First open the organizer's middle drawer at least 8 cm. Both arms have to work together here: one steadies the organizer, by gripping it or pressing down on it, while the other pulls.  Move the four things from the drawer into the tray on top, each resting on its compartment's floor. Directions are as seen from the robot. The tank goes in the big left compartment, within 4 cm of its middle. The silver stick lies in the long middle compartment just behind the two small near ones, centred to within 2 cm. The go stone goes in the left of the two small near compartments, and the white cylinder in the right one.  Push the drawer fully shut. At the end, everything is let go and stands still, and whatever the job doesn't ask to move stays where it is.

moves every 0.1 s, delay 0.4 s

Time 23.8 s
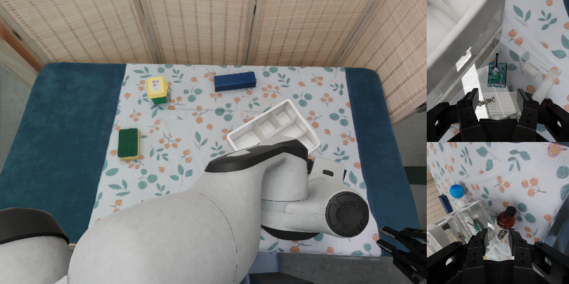C567 R602672255451566556499564423030e552554176 L557680288512593534594500467055e460559229

hold
hold
hold
hold
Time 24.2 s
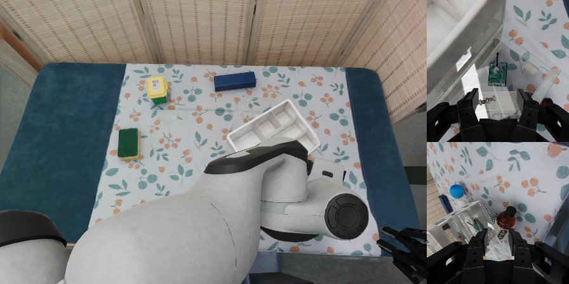C567 R602672255451566556499564423030e552554176 L557679287512593534594500467055e460559229

hold
hold
L500505502
L501511504
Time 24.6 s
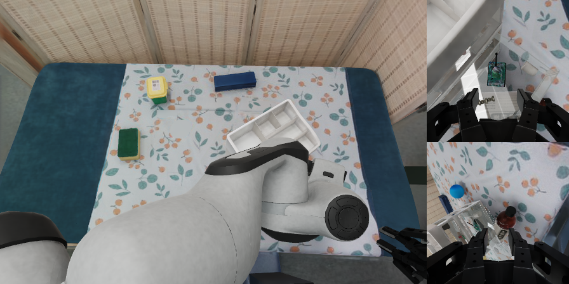C567 R602672255451566556499564423030e552554176 L558679287512593535594500467055e460559228

L502516506
L504521507
L506523507
L508525507
L510524507
L511521507
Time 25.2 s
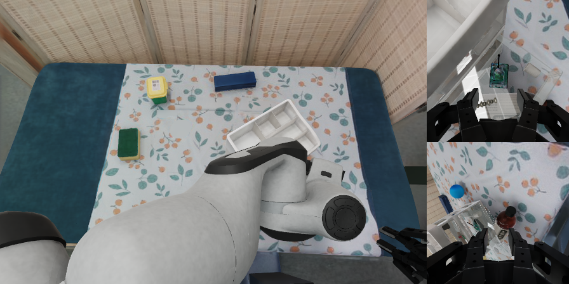C567 R602672255451566556499564423030e552554176 L557680288512593536594500467055e460559229

L512517507
L513515508
L514515508
L514515508
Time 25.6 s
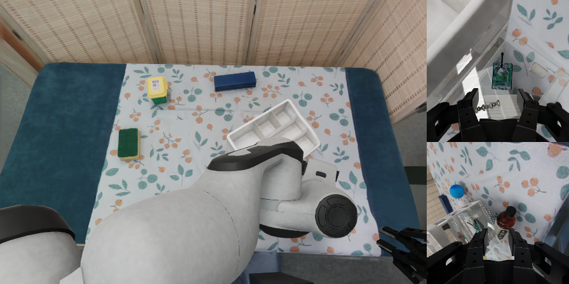C567 R602672255451566556499564423030e552554176 L556684289512593535594500467055e462560230

L514516508
L514517509
L513515508
L513513507
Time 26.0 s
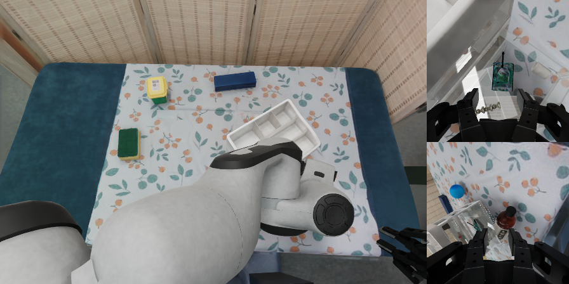C567 R602672255451566556499564423030e552554176 L556686290512593535594500467055e463562231

L512511506
L512510506
L512509506
L512509506
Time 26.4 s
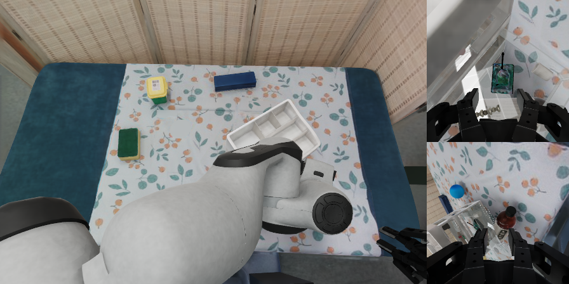C567 R602672255451566556499564423030e552554176 L556688291512593535594500467055e464563233

L510509505
L507508504
L504505502
hold
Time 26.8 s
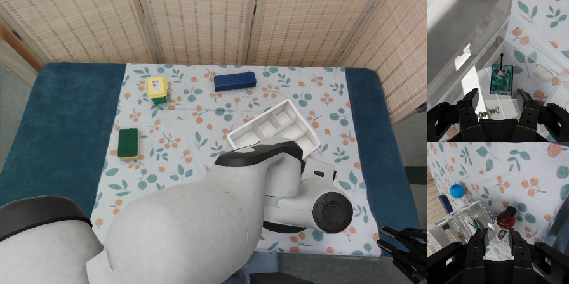C567 R602672255451566556499564423030e552554176 L557689291512593535594500467055e465563233

L499497500
L498496499
L498496499
L497496499
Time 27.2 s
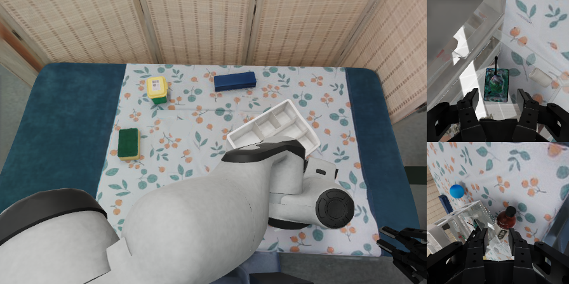C567 R602672255451566556499564423030e552554176 L560692292512593534594500467055e467566235

L497496499
L497496499
L497496499
L497497499
L497497498
L496499498
L496500498
L496501498
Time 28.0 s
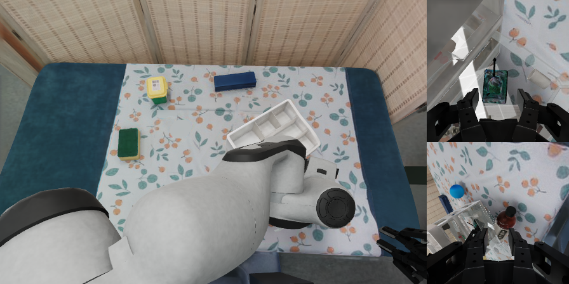C567 R602672255451566556499564423030e552554176 L560691293513593535594500467055e467566235

L497501498
L498500499
hold
hold
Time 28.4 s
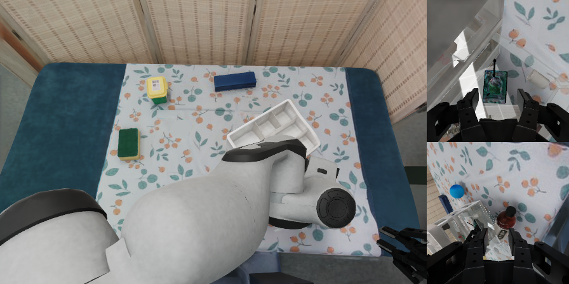C567 R602672255451566556499564423030e552554176 L560691293513593535594499467055e467566235

hold
hold
hold
hold
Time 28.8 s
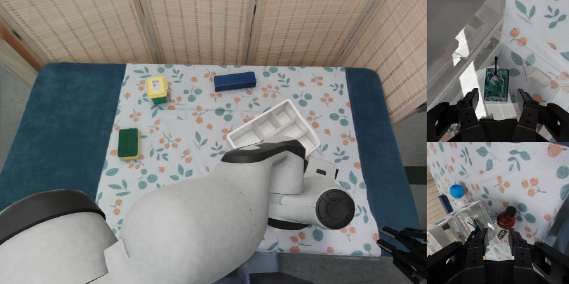C567 R602672255451566556499564423030e552554176 L559691292512593535594500467055e466565235

L500500500500501500460
L500500500500501500460
L500500500500501500460
L500500500500501500462
L500501500500501500468
L500501500500501500468
L500501500500501500468
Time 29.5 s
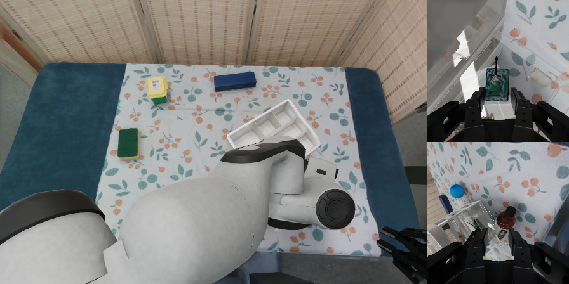C567 R602672255451566556499564423030e552554176 L559691292512593535594500467035e466565235

hold
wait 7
L499495497
L498489495
L496479491
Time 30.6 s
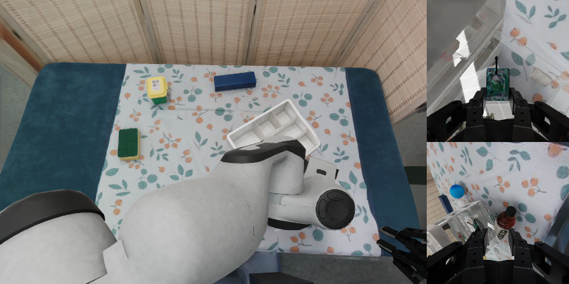C567 R602672255451566556499564423030e552554176 L559691292512593535594500466032e466565235

L495470487499499500490
L494460483498494500490
L491453481496489500490
L488447482495483500490
L486444483493478500490
L485442484492474500490
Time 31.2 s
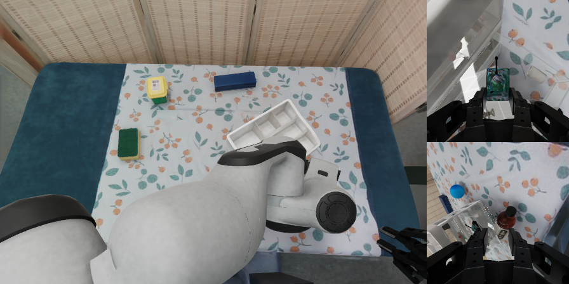C567 R602672256451566556499564424030e552554176 L559687291513593536594500465032e464563232

L485442484492472500490
L486444486492470499490
L488447489491470498490
L485453496491470498490
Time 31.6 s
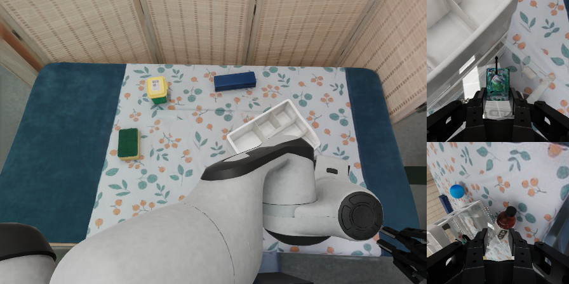C567 R602672256451566556499564424030e552554176 L556672287508594534598499480032e458557225

L482458502490470498490
L476468511491472498490
L473477518491474498490
L473484520492477498490
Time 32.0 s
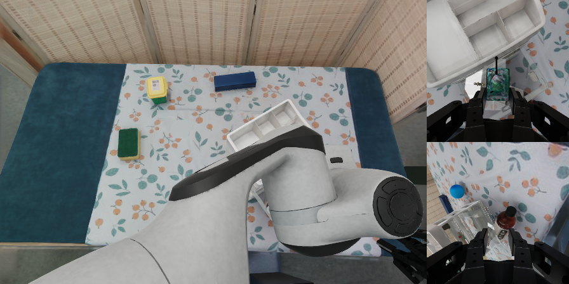C567 R602672256451566556499564424030e552554176 L550655284499595530600498507032e451552217

L473491522492480498490
L474496522492482498490
L479497518493485498490
L484502514494487498490
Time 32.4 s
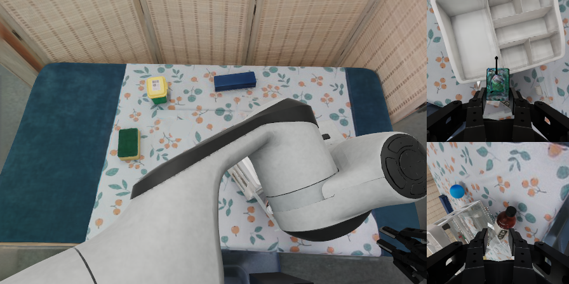C567 R602672256451566556499564424030e552554176 L541646289493597524595498532032e447551215

L489506510494489498490
L496513503494491498490
L501520498495493498490
L506524495495495498490
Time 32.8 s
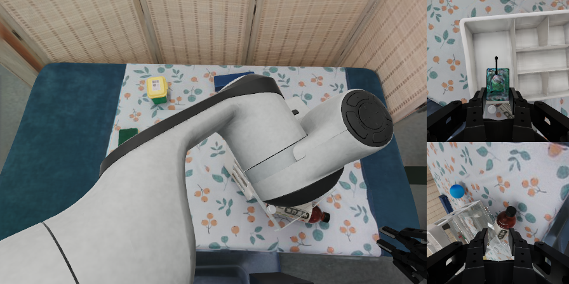C567 R602672256451566556499564424030e552554176 L531645298491598520589499546032e445551216

L510526495496496498490
L511522496496496497490
L512519497497496497490
L511516497497496498490
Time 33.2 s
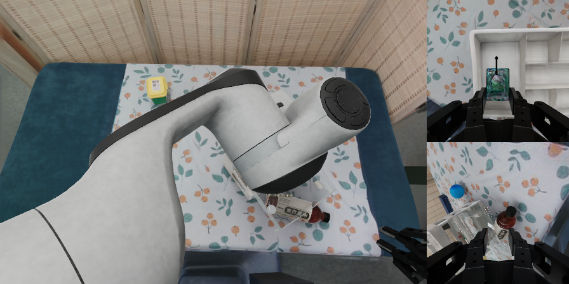C567 R602672256451566556499564423030e552554176 L527648301489598518586500551032e445551217

L511513497497497498490
L511512498497497498490
L511512498498497498490
L511513498498497498490
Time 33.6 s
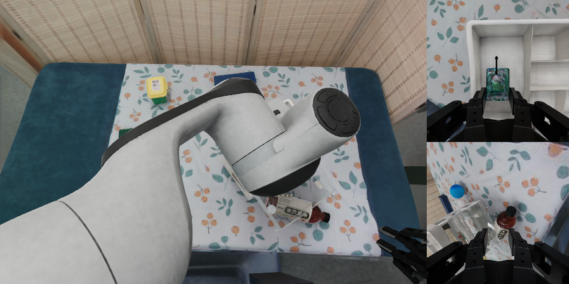C567 R602672256451566556499564423030e552554176 L527653300489598517586500551032e446551219

L511513498498497498490
L510511498498497498490
L510508498498497498490
L510506499498497499490
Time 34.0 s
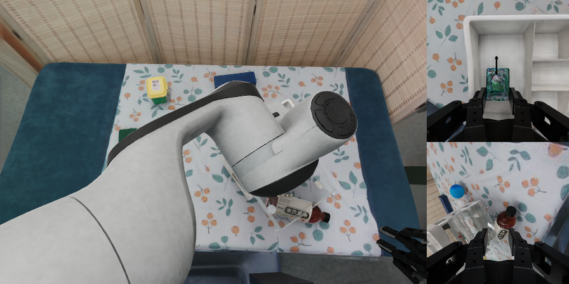C567 R602672256451566556499564424030e552554176 L527655300490598516586501552032e446552220

L510505499498497499490
L510505499498497499490
L510505499498497499490
L510504499498498499490
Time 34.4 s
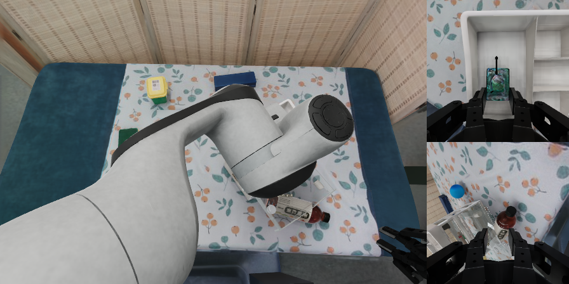C567 R602672256451566556499564424030e552554176 L527657300490598516586500552032e447552220

L510502499
L508500500
L505499500
L502499499
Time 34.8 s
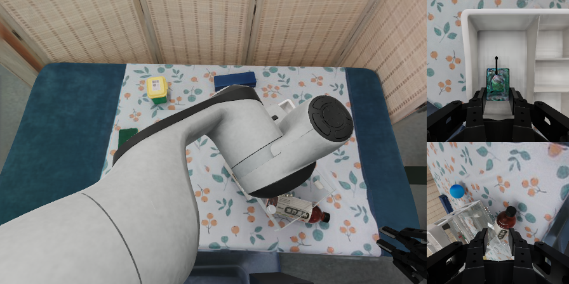C567 R602672256451566556499564424030e552554176 L528658300490598515585501553032e447552221

hold
L498499498
L497499499
L497499499
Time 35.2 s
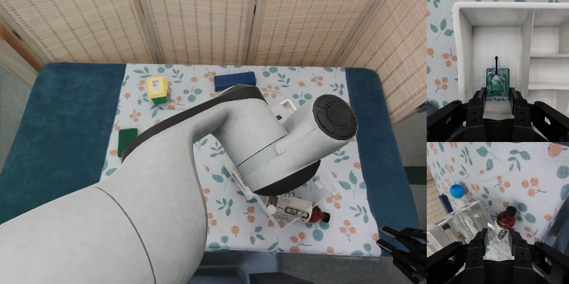C567 R602672256451566556499564424030e552554176 L530659300491599515584500554032e449553222

L497499499
L498499499
L498498500
L499498500
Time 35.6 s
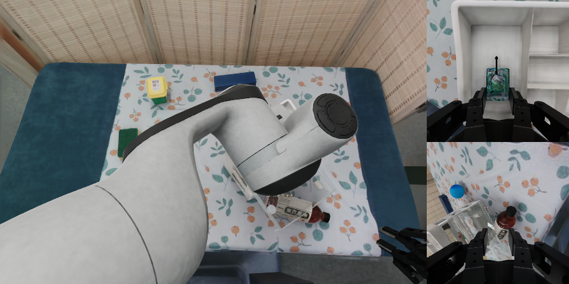C567 R602672256451566556499564424030e552554176 L530659300491599514584500554032e449553222

L499498500
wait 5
L499499499500500500514
L499499499500500500510
L499499499500500500510
L499499499500500499505
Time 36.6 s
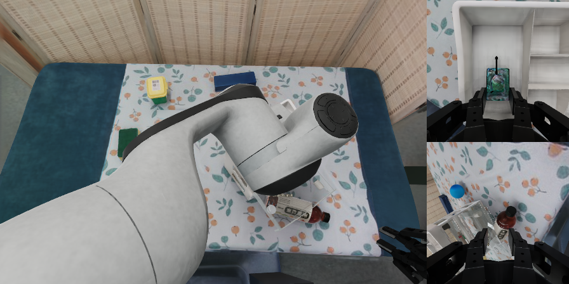C567 R602672256451566556499564424030e552554176 L530659300491599514584501554032e449553222

hold
hold
hold
L499502499
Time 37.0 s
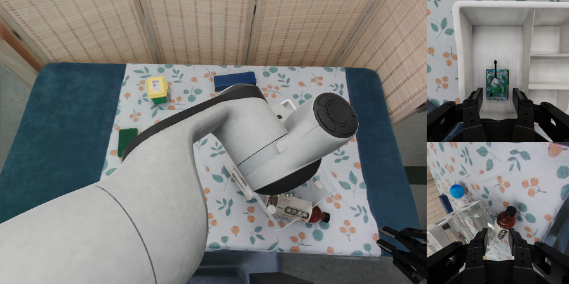C567 R602672256451566556499564424030e552554176 L530659300491599514584501554043e449553222

L499502499
L499502499
L499502499
L500492498
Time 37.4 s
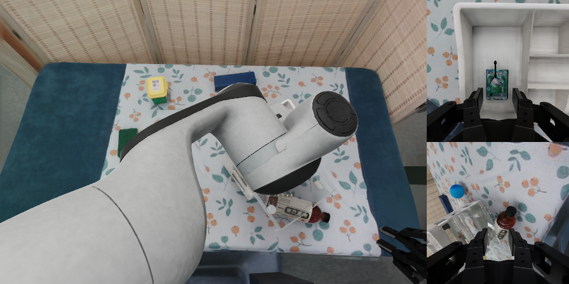C567 R602672256451566556499564424030e552554176 L530658300491599514584500554042e448553222

L501483498
L504473496501502500500
L506466494500503500500
L512471494499510500500
L519478494499515500500
L524489495498520500500
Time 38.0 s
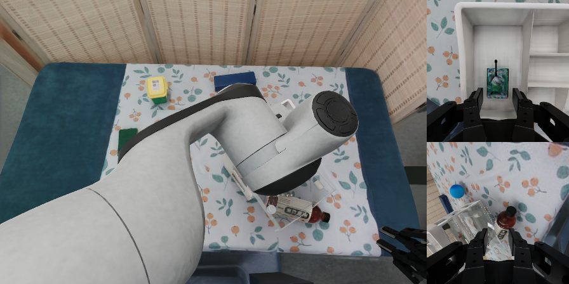C567 R602672256451566556499564424030e552554176 L530657299492599514584500554042e448552221

L528497495498523500500
L531501496497525499500
L534504497497526499500
L536506499497526498500
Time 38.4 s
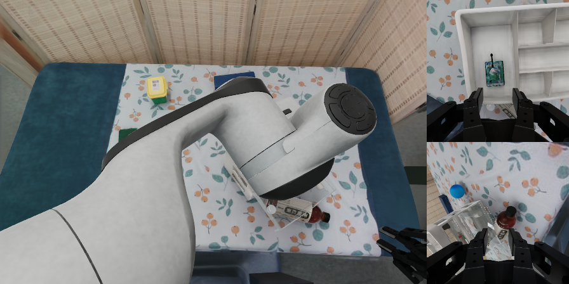C567 R602672256451566556499564424030e552554176 L533648297494599515590499544042e446551218

L538507500498526498500
L540508501497526498500
L540508500497526498500
L541508500497526498500
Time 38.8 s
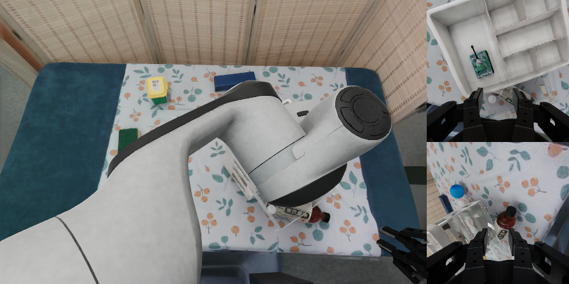C567 R602672256451566556499564424030e552554176 L539647293499599514598499519042e446551217

L541508500497526498500
L541508500497526498500
L541508500497526498500
L540509501497526498500
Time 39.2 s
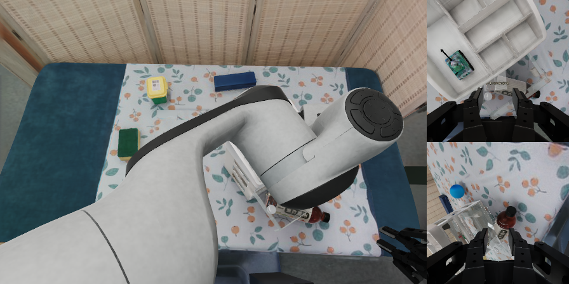C567 R602672256451566556499564424030e552554176 L547648291504599511600497491042e449552220

L540510501497526497500
L540513501497526497500
L539515501497526498500
L539521502496526498500
